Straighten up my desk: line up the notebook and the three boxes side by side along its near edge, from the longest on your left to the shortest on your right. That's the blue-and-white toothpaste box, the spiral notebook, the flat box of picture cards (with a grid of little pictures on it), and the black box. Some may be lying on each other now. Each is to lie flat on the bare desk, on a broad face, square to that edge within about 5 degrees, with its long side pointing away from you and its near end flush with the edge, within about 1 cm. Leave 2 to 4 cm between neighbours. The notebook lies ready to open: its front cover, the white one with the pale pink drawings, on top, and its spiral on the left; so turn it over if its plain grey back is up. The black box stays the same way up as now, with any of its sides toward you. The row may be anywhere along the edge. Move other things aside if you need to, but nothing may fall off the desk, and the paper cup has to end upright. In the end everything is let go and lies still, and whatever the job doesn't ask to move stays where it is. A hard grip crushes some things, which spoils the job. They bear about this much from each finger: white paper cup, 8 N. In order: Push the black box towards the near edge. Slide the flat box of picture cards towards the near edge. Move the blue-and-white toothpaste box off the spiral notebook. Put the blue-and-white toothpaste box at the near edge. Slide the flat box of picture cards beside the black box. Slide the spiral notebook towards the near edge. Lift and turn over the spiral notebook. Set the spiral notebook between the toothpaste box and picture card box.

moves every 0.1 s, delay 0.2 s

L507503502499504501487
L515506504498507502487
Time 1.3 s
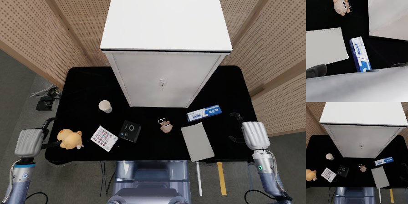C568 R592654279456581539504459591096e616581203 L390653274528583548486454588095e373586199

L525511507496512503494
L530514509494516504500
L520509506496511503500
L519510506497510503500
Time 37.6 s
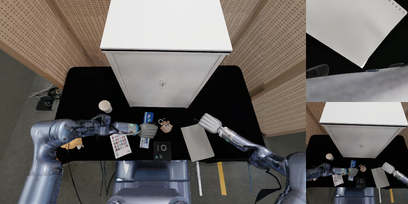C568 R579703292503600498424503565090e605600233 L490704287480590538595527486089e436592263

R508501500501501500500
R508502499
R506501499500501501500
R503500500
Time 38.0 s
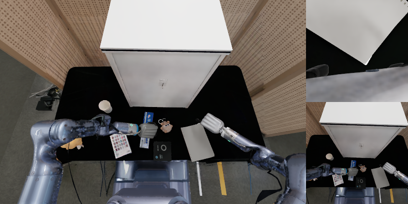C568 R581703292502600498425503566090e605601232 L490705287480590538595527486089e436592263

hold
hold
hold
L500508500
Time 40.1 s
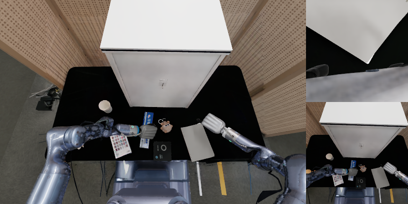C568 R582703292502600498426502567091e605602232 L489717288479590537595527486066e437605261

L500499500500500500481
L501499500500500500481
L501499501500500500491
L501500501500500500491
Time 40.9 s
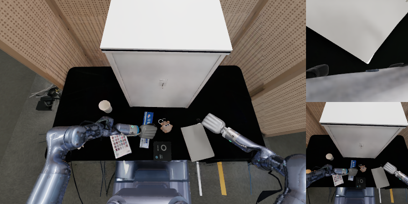C568 R582703292502600498426502567091e605602232 L489716288479590537595527486054e437605261

hold
L500488500
L500476500
L489467500
L477465498501498500490
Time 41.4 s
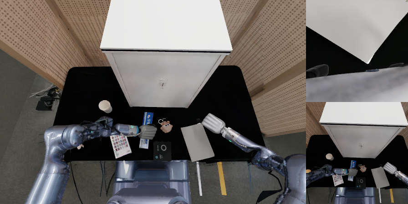C568 R582703292502600498426502567091e605602232 L489714287479590537595528486054e436601261

L468478496
L465491495499497500490
L462498492
L477498495500498500490
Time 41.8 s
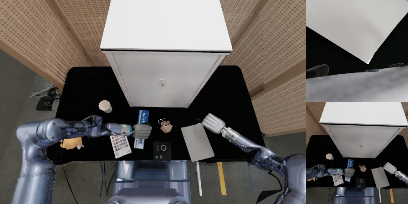C568 R582703292502600498426502567091e605602232 L480703286479590538595527487054e428590262

L477498494
L471497493499498500490
L462498493499497500490
L477499495
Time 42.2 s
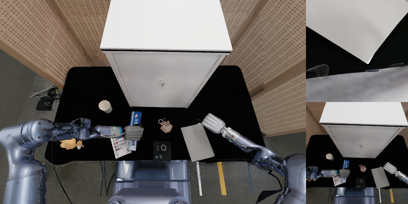C568 R582703292502600498426502567091e605602232 L468702283478590537596528489054e421588261

L477499494
L471497492500499500490
L461498492
L477499494500498500490
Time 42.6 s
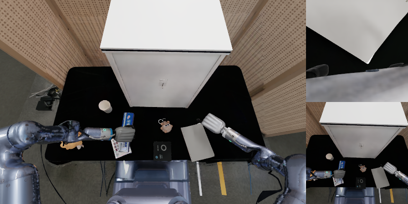C568 R582703292502600498426502567091e605602232 L457701281478590536596527491054e414587259

L478498495
L471497493500498500490
L462497492500497501490
L476498494
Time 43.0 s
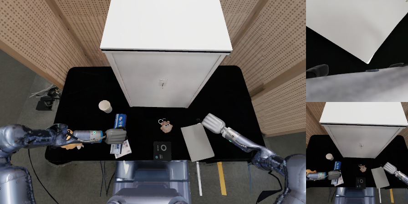C568 R582703292502600498426502567091e605602232 L446700278477590536596527494054e408585256

L478482495
L473466494499499499490
L472454495
L480449495
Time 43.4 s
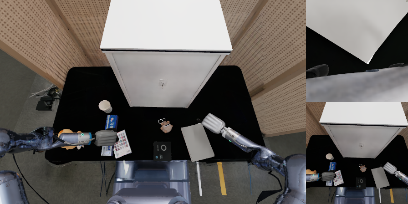C568 R582703292502600498426502567091e605602232 L435695276475590535596528496054e403581252

L483446496501499500490
L482447496
L478449495
L474452495500499499490
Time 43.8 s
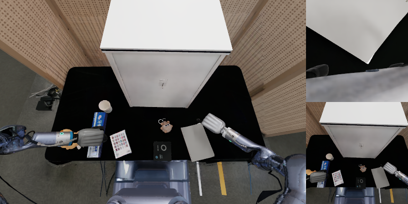C568 R582703292502600498426502567091e605602232 L425674274475590535596528498054e401564246

L468475494
L465495493500498500490
L465505490
L480518493
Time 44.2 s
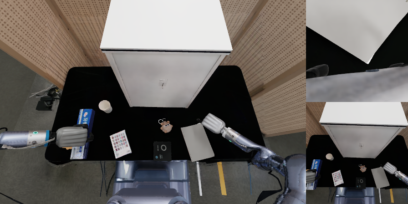C568 R582703292502600498426502567091e605602232 L414659272475590535596527499054e399556239

L493532496
L499538498
L498523500
L499523499
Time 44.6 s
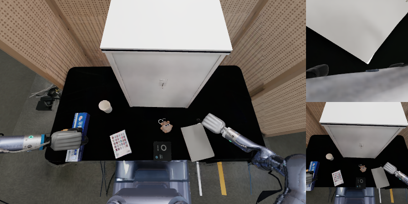C568 R582703292502600498426502567091e605602232 L407668270474590534596527500054e394564240

L500531501
L500538498
L500524500
L500524499
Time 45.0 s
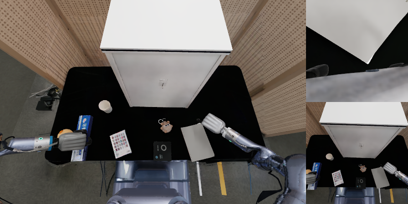C568 R582704292502600498426502567091e605602232 L407679270474590534596528500054e392573242

L500531501
L500538498
L500524499
L501523499
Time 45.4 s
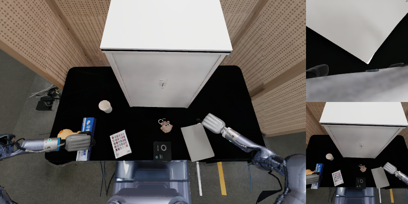C568 R582704292502600498426502567091e605602232 L407693270474590534596528500054e391585243

L500526501
L501527499
L500521499
L501515499
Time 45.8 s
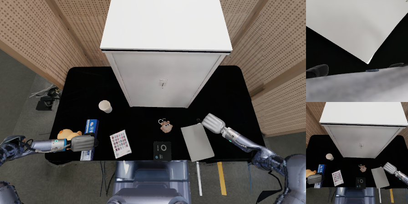C568 R582704292502600498426502567091e605602232 L406702270474590534596528500054e391595243

L501512499
L501511500
L501510499
L501508499
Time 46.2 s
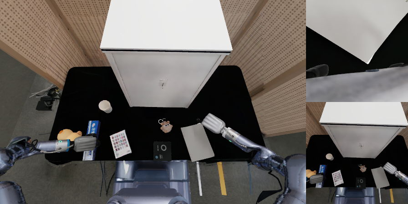C568 R582704292502600498426502567091e605602232 L406707270474590534596528500053e391601242

L501508499
L501508500
L501508499
L501505500
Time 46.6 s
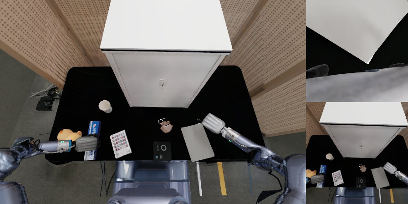C568 R582704292502600498426502567091e605602232 L406711270474590534596528500053e391604241

L501502499
hold
hold
hold
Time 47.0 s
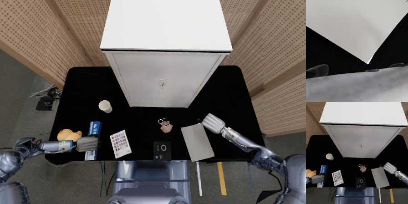C568 R582704292502600498426502567091e605602232 L406712270474590534596528500053e392607240

L500503499
L501506499
L501508499
L500506499
L500505499
L500505500
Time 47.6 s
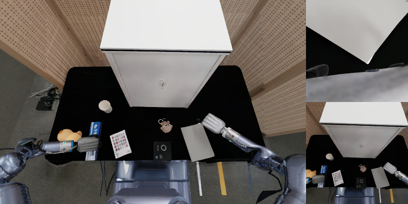C568 R582704292502600498426502567091e605602232 L407714270474590534596528500053e392609239

L501504500500499500517
L500502500500499500517
L500500500500500500510
hold
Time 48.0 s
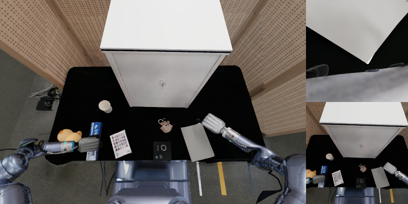C568 R582704292502600498426502567091e605602232 L407716270474590534596527501057e392611238

hold
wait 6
L499488500
L499476500
L499461502501500501532
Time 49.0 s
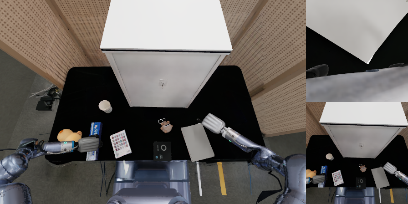C568 R582704292502600498426502567091e605602232 L407715269474591534596527501061e392609239

L499453501500500501532
L503465503499494498517
L508481505499488496505
L513495503498484495500
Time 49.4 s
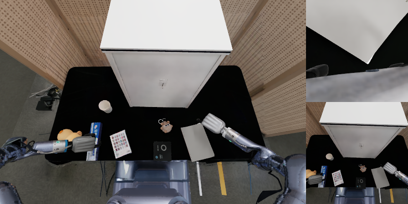C568 R582704292502600498426502567091e605602232 L407700269474591533596527502089e390594242

L514501505499482494500
L514505504498482493500
L513507504498482494500
L514507504498481494500
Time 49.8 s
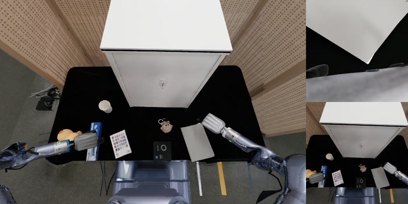C568 R582704292502600498426502567091e605602232 L413698271475594525595519523090e389590241

L514507503497481493500
L514507503497482493500
L514507503498482494500
L514508503498481493500
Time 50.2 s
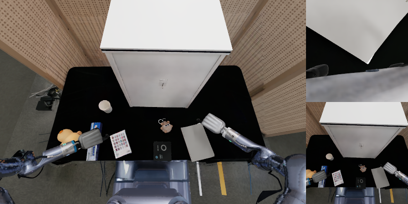C568 R582704292502600498426502567091e605602232 L418701272479596516588512546090e387592238

L514508502497481493500
L515508502497482493500
L515508503497482493500
L514509503497481493500
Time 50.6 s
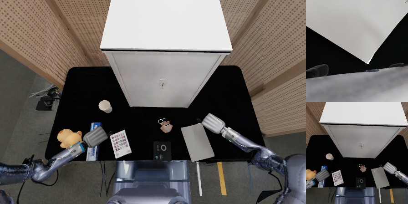C568 R582704292502600498426502567091e605602232 L425704274485598509574506567090e385598235

L514509502497481493500
L509506500498488496500
L507505500498491496500
L506505502498491496500
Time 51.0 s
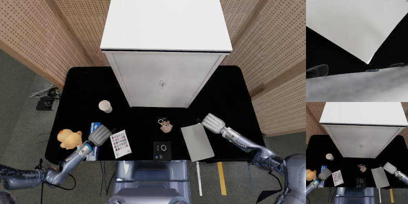C568 R582704292502600498426502567091e605602232 L430707275492600503557502582090e384605232

L508506501499491496500
L506505501499492497500
L505505500499493498500
L504505501499494498500
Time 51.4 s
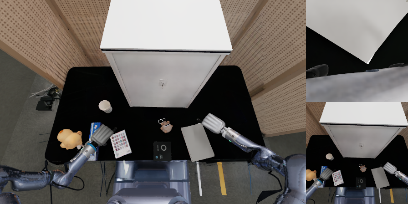C568 R582704292502600498426502567091e605602232 L433709275497600500547501588090e385609230

L504506501499495498500
L502505501500496499500
L500503501
hold
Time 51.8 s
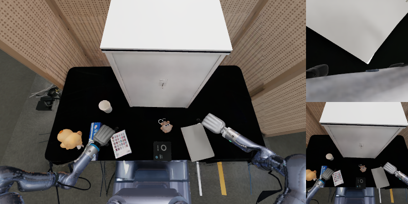C568 R582704292502600498426502567091e605602232 L435711276499600499540501592090e386613229

hold
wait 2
L501510499
L503519498
L506519496
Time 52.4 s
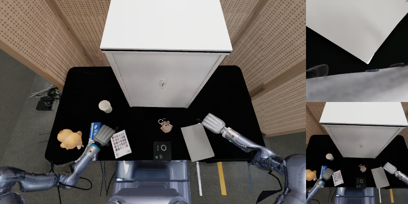C568 R582704292502600498426502567091e605602232 L435712276499600499539501592090e387614229

L505515496
L506509496
L508505496
L513502499499504500500
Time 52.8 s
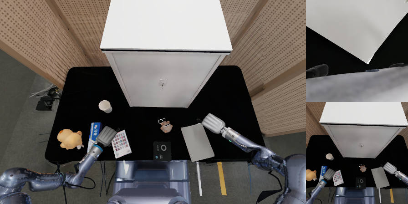C568 R582704292502600498426502567091e605602232 L436718275499600500539501592090e390620228

L516500502500506500500
L524500505500509500500
L531500505500512500500
L535500504500513499500
